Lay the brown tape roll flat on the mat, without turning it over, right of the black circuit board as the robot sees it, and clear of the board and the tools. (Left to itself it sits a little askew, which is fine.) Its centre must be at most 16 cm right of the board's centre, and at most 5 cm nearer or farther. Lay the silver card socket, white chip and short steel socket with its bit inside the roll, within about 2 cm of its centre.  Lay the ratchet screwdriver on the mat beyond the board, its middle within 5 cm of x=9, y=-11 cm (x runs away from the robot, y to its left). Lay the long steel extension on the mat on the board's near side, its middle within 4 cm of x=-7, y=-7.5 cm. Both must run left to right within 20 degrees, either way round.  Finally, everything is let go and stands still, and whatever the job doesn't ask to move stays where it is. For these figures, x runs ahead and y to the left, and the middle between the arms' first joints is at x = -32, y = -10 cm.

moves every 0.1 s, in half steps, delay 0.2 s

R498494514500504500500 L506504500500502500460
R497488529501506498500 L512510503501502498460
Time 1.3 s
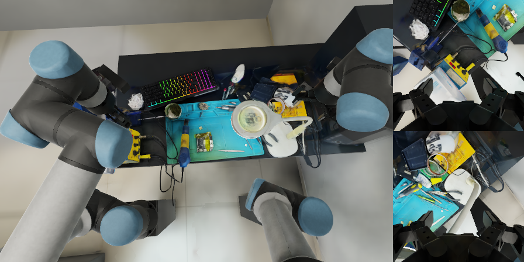C571 R590649320501600500578499438085 L434645311500600502578501437085

R494480558498526495500 L526524504502506496460
R490474582497542490500 L541536506503508493490
R485476600495568485500 L570562509505514489465
R483478612494586483500 L595584511506518485479
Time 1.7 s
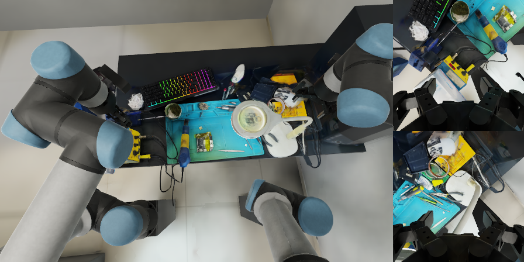C571 R589647324502600499574498433085 L436647312501600503577501436061

R479486615493602480500 L622608513508522480493
R480494613494610478500 L644624513507526477495
R481506611493614475500 L656636514509530473500
R480514606493618475500 L664642511509532473500
